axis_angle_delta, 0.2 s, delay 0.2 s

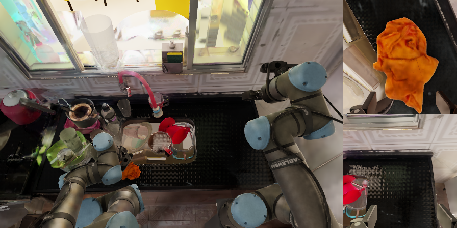R 375 -364 524, 47 1 -88, 0 -100 -1, 88. L 252 255 139, 0 0 -100, -89 46 0, 88. Camera -115 -31 1179, 55 1 -84, -2 -100 -2

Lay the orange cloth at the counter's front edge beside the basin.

left position: 0.0 0.0 -0.8; rotation: -0.22 0.03 -0.98 0.1
